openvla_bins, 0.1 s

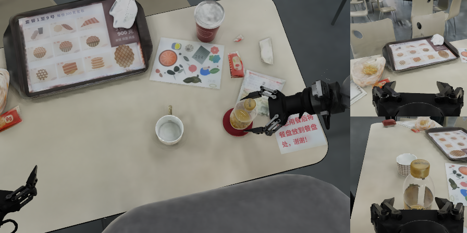R 189 -3 1031, -80 19 57, -5 -96 26, 88. L -367 115 870, 7 -65 76, 100 7 -3, 89. Camera 1088, 0 -26 -97

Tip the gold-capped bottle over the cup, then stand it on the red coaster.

138 125 118 128 128 128 254 128 128 128 128 128 128 255
